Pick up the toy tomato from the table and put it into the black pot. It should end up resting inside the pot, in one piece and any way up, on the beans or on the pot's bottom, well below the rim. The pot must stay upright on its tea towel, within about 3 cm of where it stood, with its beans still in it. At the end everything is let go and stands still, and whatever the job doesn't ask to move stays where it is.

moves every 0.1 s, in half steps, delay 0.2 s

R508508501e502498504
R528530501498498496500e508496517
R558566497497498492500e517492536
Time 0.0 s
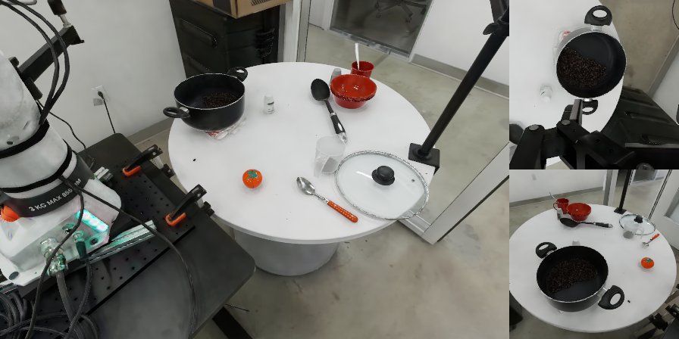C549 R457523413482596522416473547087e397452303

R597610491493494485500e531486557
R629654476488490481500e547484581
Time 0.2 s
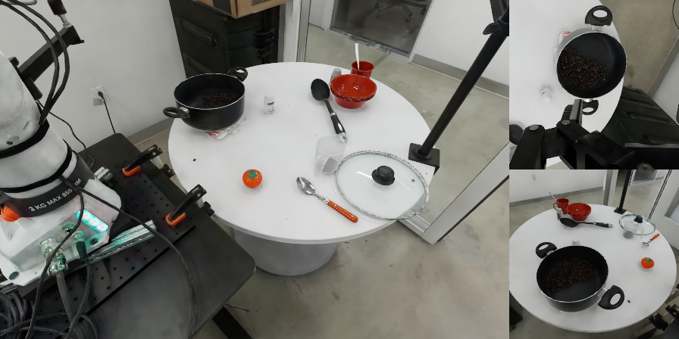C549 R458524414482596522416473548087e397451304

R646690459484484478500e565484598
R652716440482478478500e582490610
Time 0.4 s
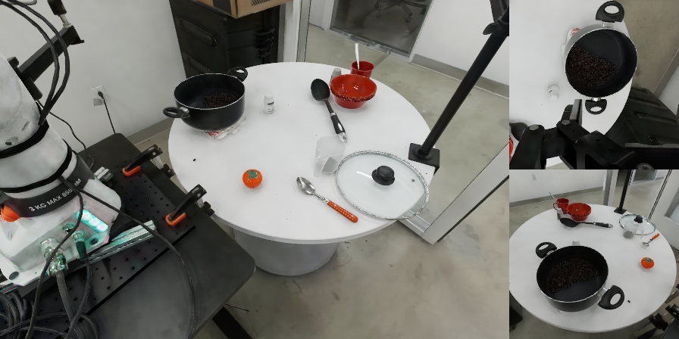C549 R464531413485597521415477547087e399451307

R646732421480472478500e598496613
R602668439485478485500e575500583
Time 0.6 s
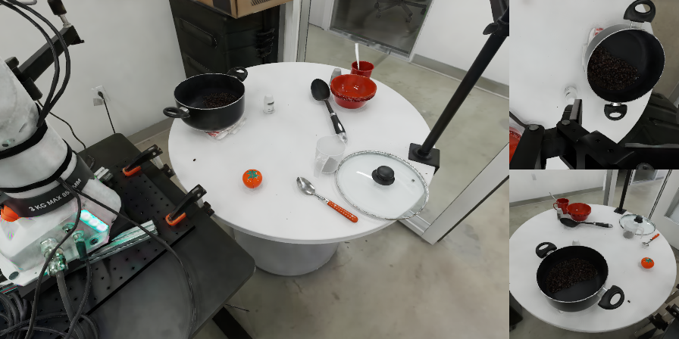C549 R475545410490598517413483545087e403450313

R587672426485474487500e583508580
R574676412485468487500e592516575
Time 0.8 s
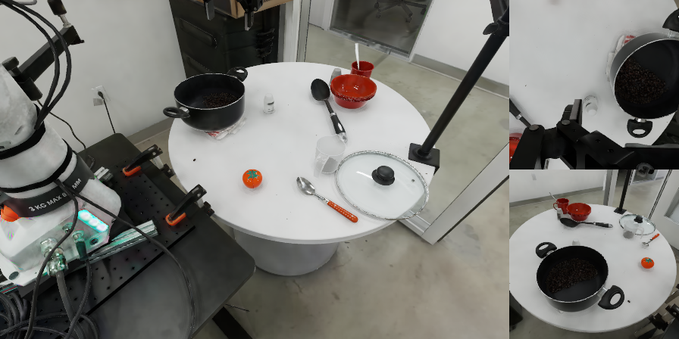C549 R485562403494599512410490541087e409449320

R565698387485460487500e606526574
R546710372485456489500e620536571
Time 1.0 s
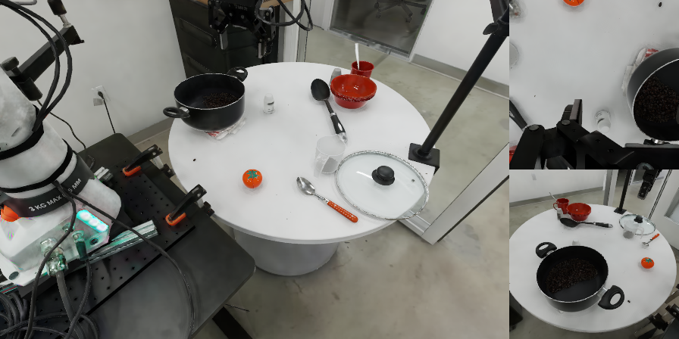C549 R491574398496600508407493537087e415450326

R524706370489454493500e627544564
R503684382492456497500e624550552
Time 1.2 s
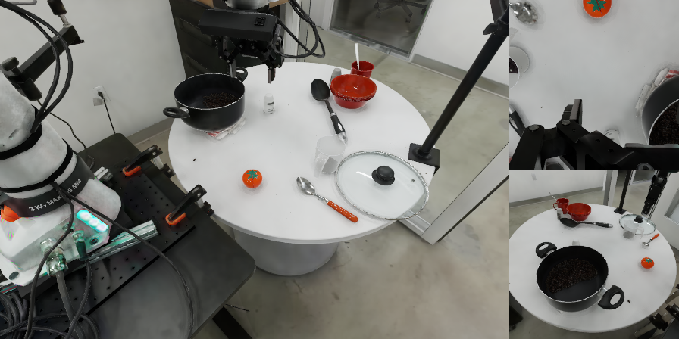C549 R496592387500600503403499526087e424452332

R485656400496460500500e613552536
R475624423498464500500e596548525
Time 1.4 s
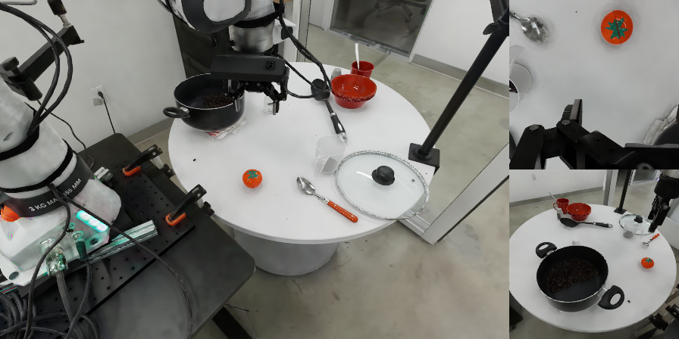C549 R496604379500600501402500518087e431454336

R475592445500470500500e575540515
R481558466502478500500e552528507
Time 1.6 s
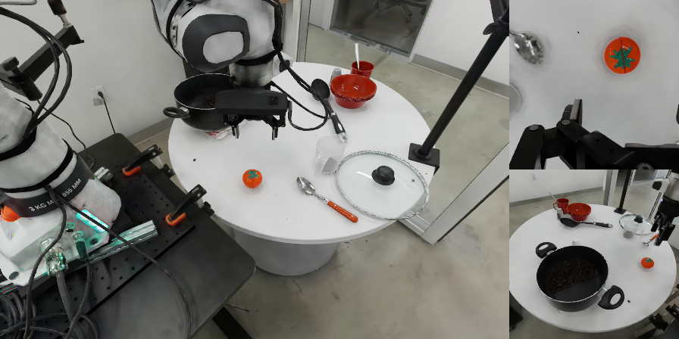C549 R495616371500600499400500509087e439458339

R491530485502486498500e528516501
R500510496502490498500
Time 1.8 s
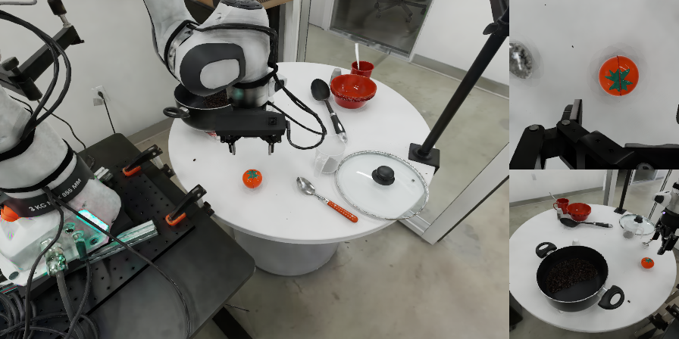C549 R492624366499600499400499501087e445461340

R504500500502494498500
R506496503
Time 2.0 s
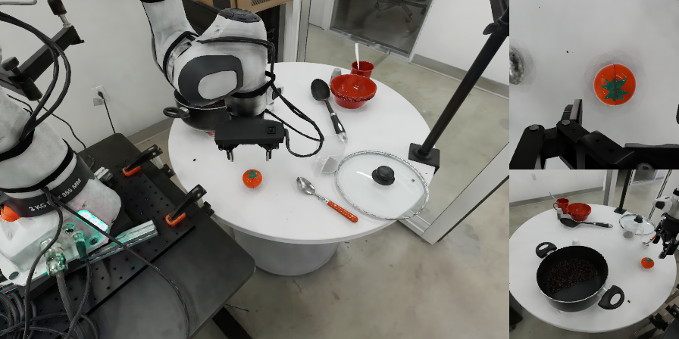C549 R491626365499600499400499499087e447462341

R506496501
R506496501
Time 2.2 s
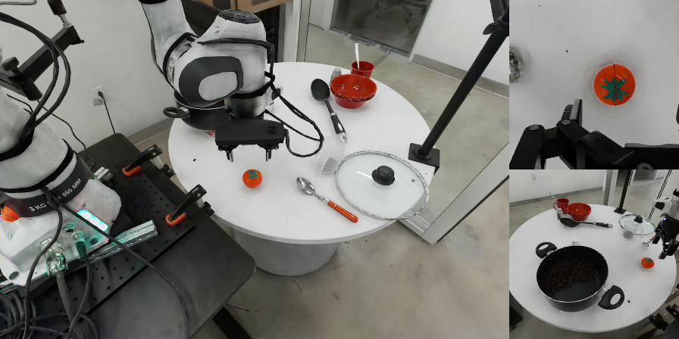C549 R491626365499600499400499499087e447463341

R506496501
R506498501
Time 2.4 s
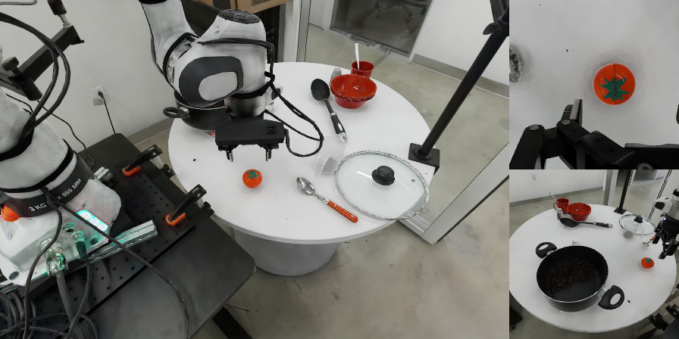C549 R491626365499600499400499498087e447463340

R504498500
hold
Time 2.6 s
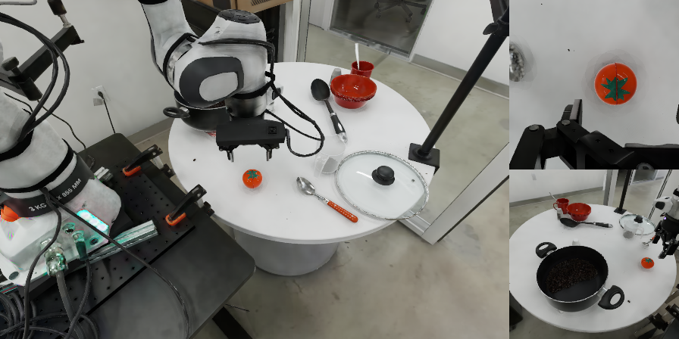C549 R491626365499600499400499498087e448463340

hold
hold
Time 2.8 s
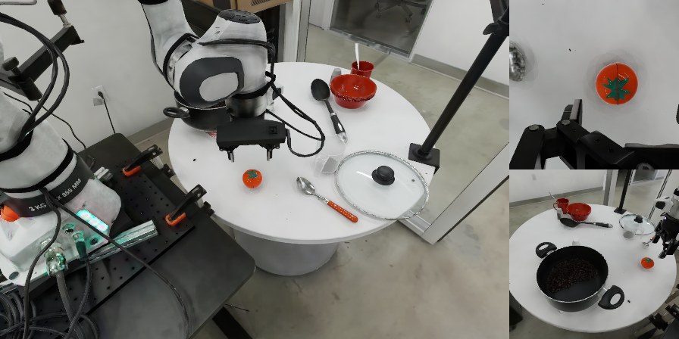C549 R492625365499600500400499498087e448463340

R502528504
R505558507500498498500
R505582509
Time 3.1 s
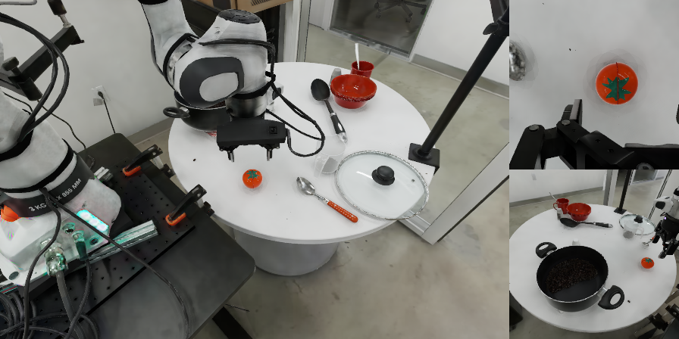C549 R492625365500600500400500497087e448463340

R505590509
R507590507
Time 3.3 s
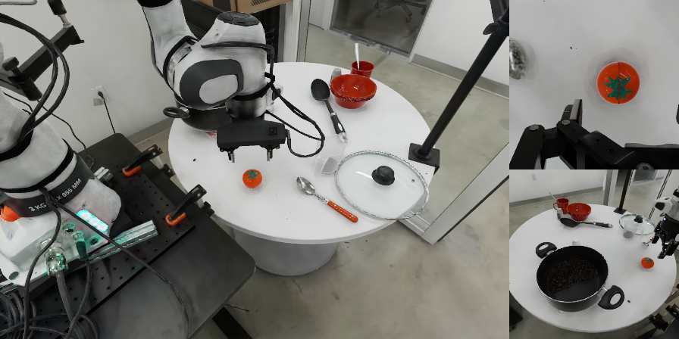C549 R492628366500600501400501497087e451465341

R510582505
R512570503
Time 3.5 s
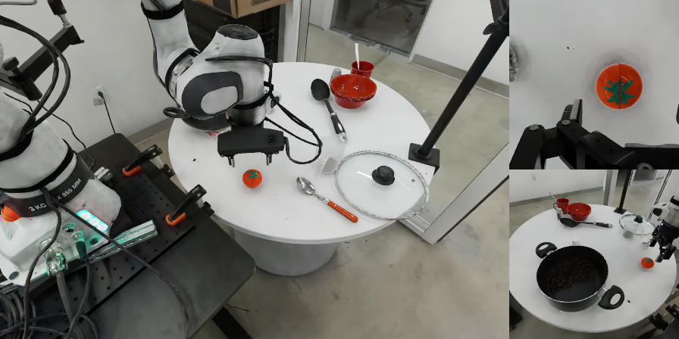C549 R491634366500600501400500496087e455469344

R510560501
R510550501
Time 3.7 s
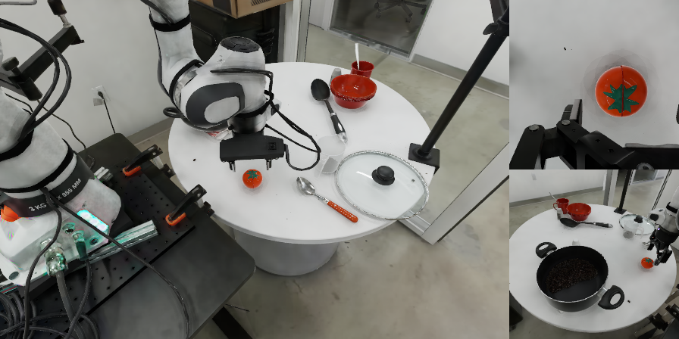C549 R491637367500600501400500496087e458472345

R508542501
R508536501
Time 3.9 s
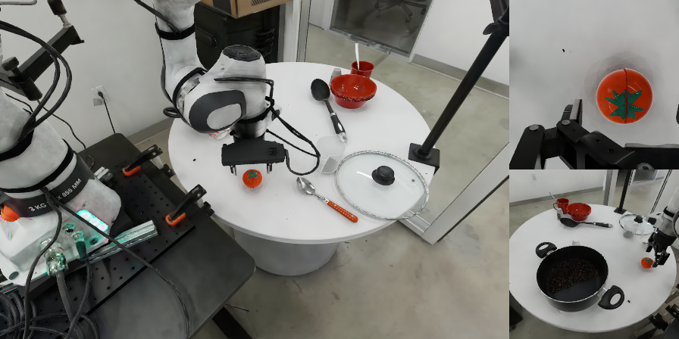C549 R492641367500600501400500496087e460475347

R506534499
R506534499
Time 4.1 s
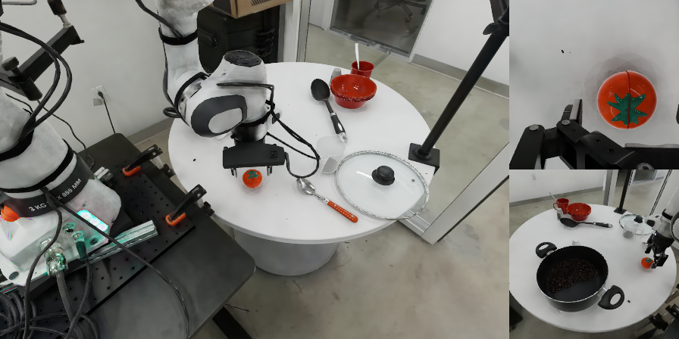C549 R492644367499600501400500496087e462477348

R506532499
R506526499
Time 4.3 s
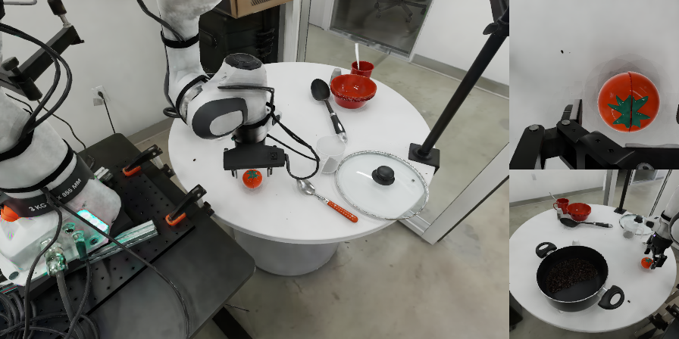C549 R492645367499600501400500496087e463478348

R506522499
R506516497
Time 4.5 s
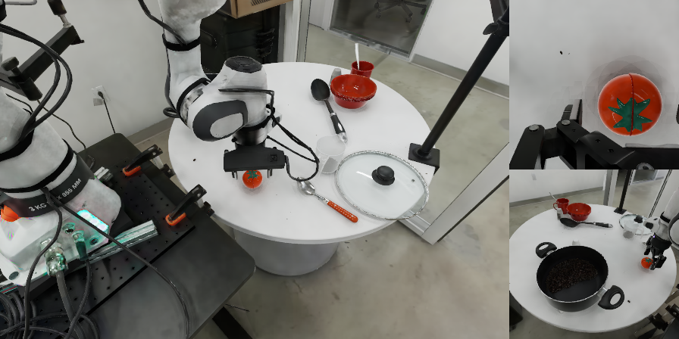C549 R492646367499600501400499496087e464479349

R506514497
R504512496
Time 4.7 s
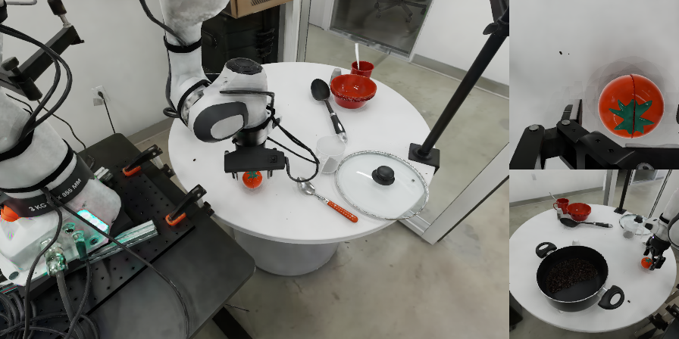C549 R492647367499600501400499496087e464480349

R504512496
R502512498
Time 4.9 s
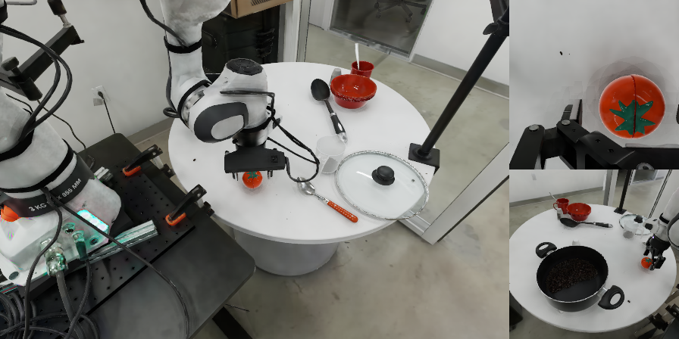C549 R492647367500600501400500496087e464480350

R502510500
R500506502
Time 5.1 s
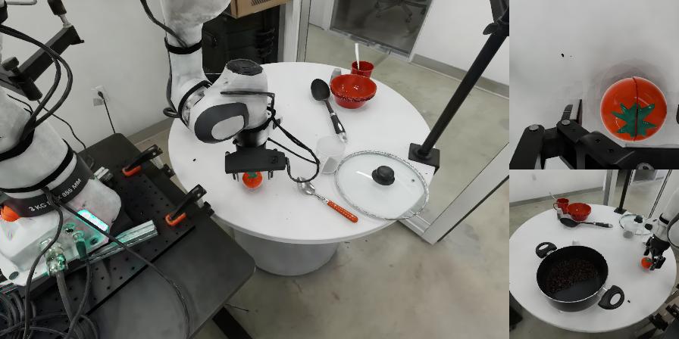C549 R493648367500600500400500496087e464481350

hold
hold
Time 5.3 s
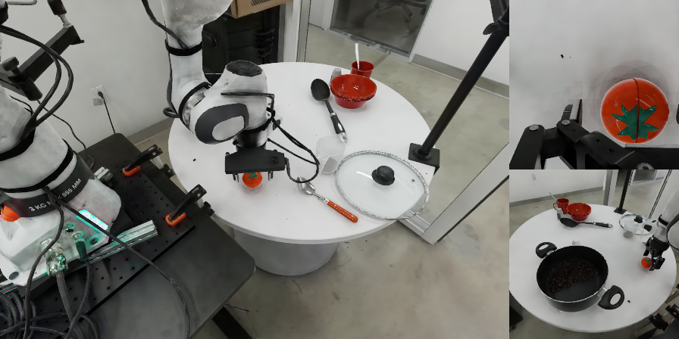C549 R493648367500600500400500496087e465481351

hold
R500496498
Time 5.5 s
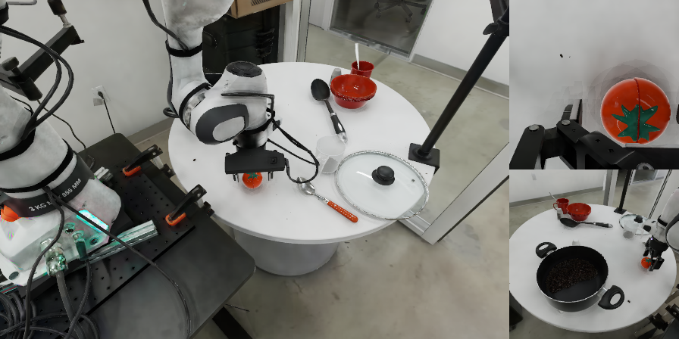C549 R493649367500600500400500496087e465482352

hold
hold
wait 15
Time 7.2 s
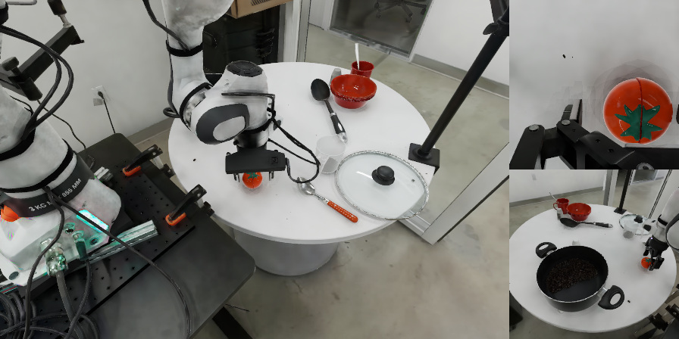C549 R493648367501600500400501497087e465482352

R498500502500500500460
R498500502500500500460
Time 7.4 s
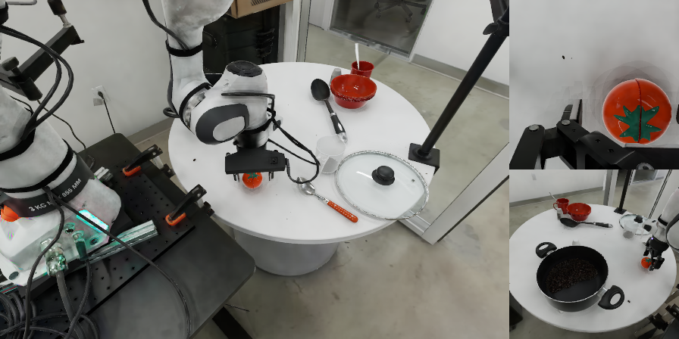C549 R493648366500600500400500497087e465482351

R500500502500500500460
R500500502500500500460
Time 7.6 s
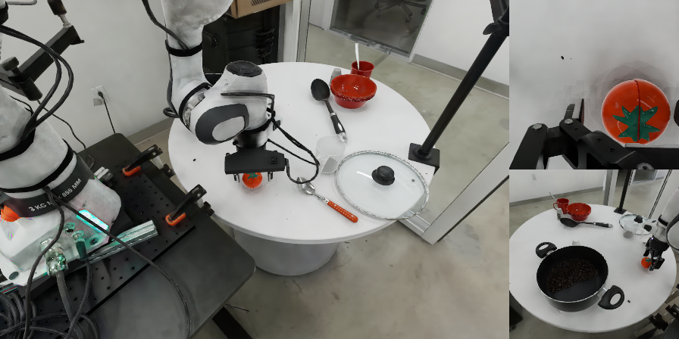C549 R493648366500600500400500497074e464482351

R500500502500500500460
R498502502500500500460
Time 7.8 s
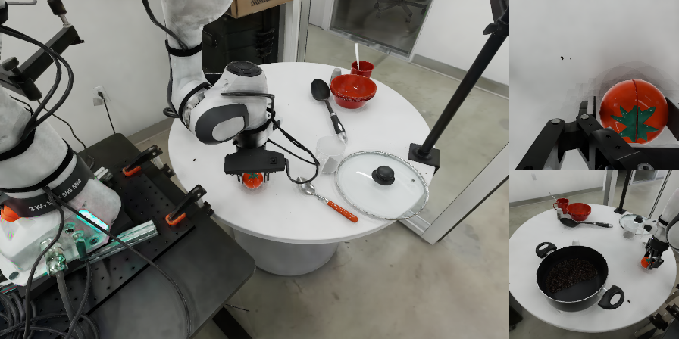C549 R493648367500600500400500497061e464481351

R498502500500500500460
R500502500500500500460
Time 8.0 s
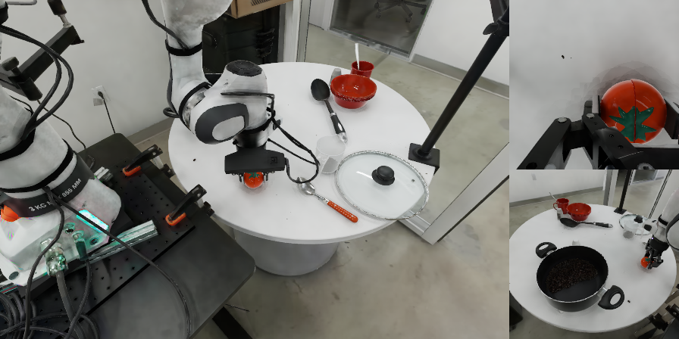C549 R493648367500600500400500497057e464481351

hold
hold
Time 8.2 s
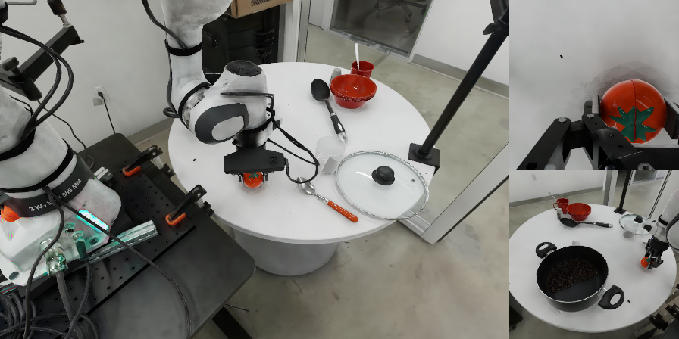C549 R493648367500600500400500497057e464481351

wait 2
R500466502
R499432506
R490388523
R480352538
R466342565
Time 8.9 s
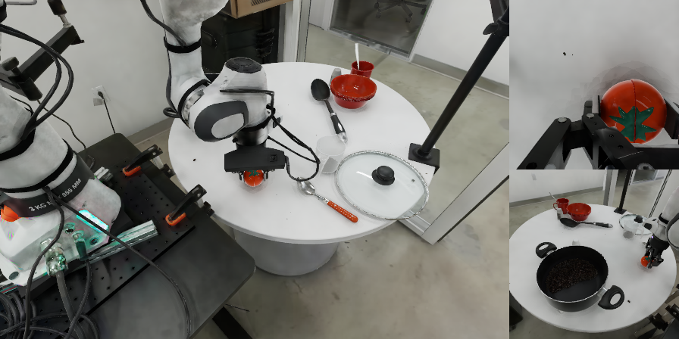C549 R493644368501600500400501497057e461477350

R452342584
R444374589
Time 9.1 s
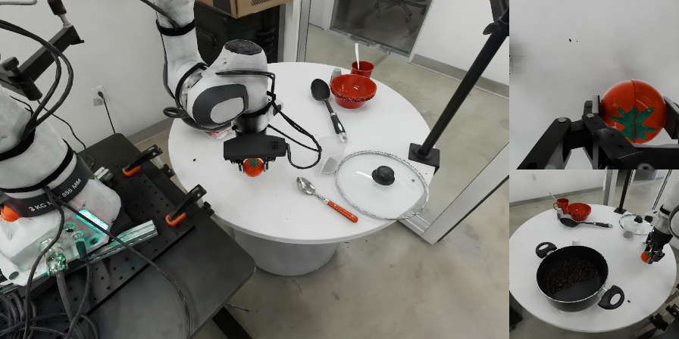C549 R493634372501600501400501496057e454470347

R444406587
R449432580
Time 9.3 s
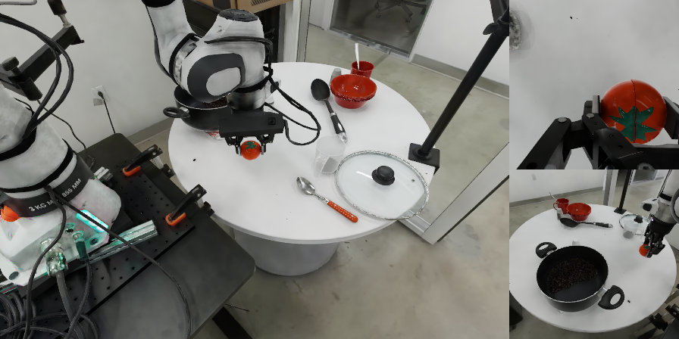C549 R490623379501600501400501496057e445463345

R463456557
R466468559
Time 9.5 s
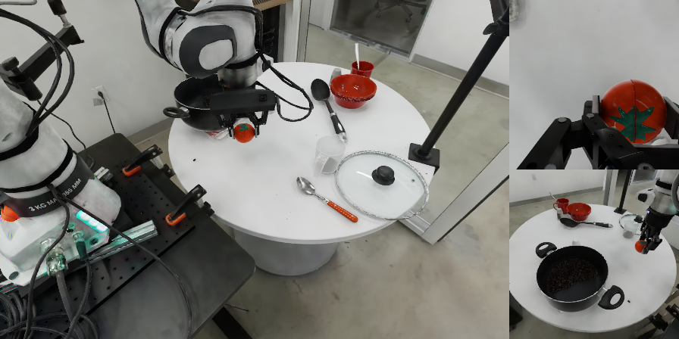C549 R487618385501600501400501495057e440460344

R470472566
R469470579
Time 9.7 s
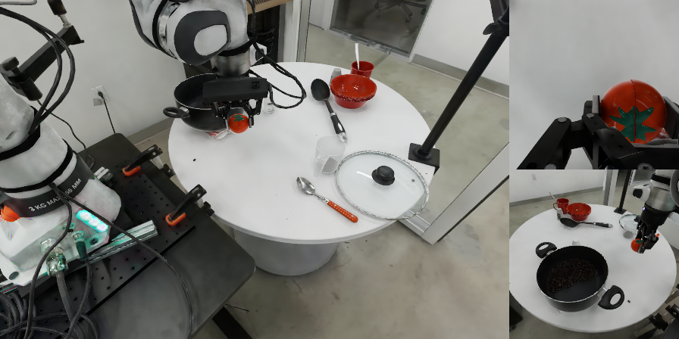C549 R483615390501600501400501495057e436458344

R475474572
R475476578
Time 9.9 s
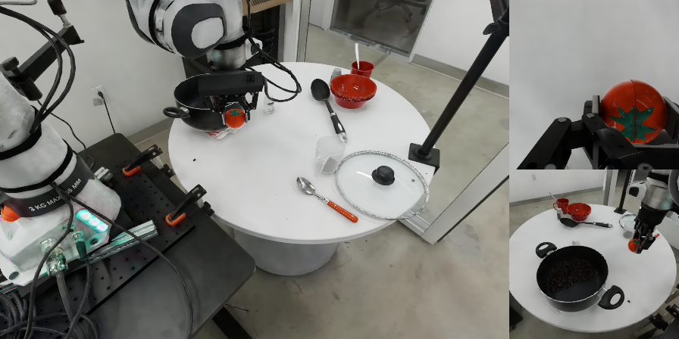C549 R480613395501600501400501496057e434457345

R474480582
R472482590
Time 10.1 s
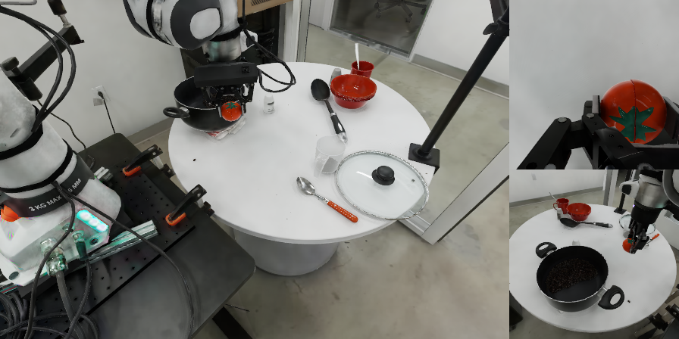C549 R478612399501600501400501495057e432457345

R477486578
R477492580
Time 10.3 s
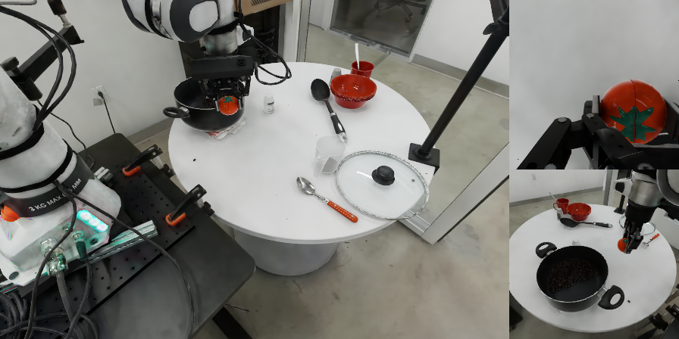C549 R476610405501600501400501496057e431457346

R476498584
R474504592
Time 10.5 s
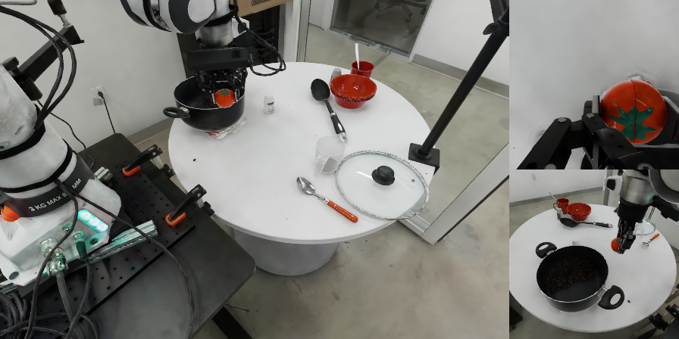C549 R473608411501600502400501496057e430457348

R479508580
R478514584
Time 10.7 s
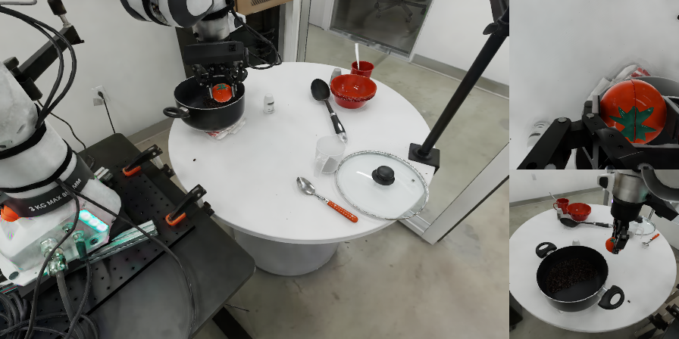C549 R470607417501600502400501496057e429458349

R480518587
R479518595
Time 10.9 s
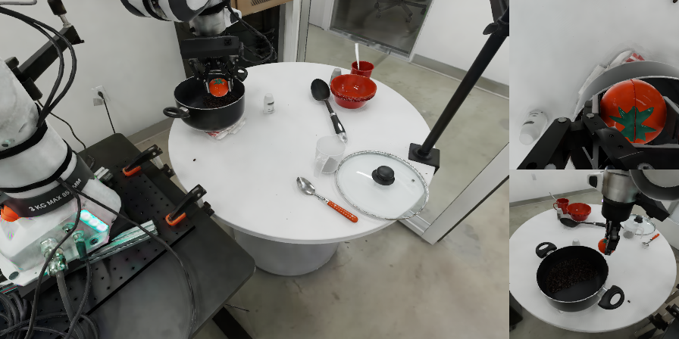C549 R468607421500600502400500496057e429458351

R484518583
R485522577
